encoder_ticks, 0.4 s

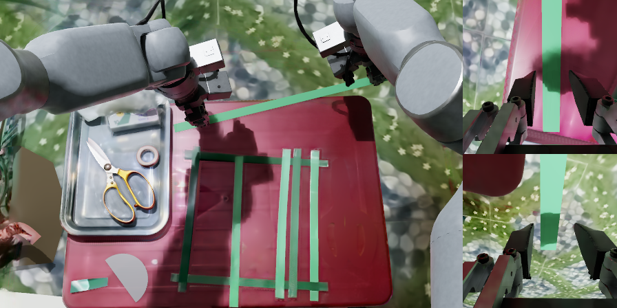R joints 18 78 -117 30 32 -4 -54, 646 -333 17, 8 -31 -95, 97 25 0, 40. L joints -26 -82 107 -61 -77 26 26, 554 24 21, 5 -21 -98, -97 -24 0, 34. Camera 96 -20 1033, 35 -1 -94, -2 -100 0
2255,2940,716,2391,2413,2000,1430,40,1754,1116,3267,1350,1169,2343,2340,34

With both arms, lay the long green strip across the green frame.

2238,2944,718,2372,2414,2005,1432,41,1766,1120,3260,1355,1173,2344,2336,34
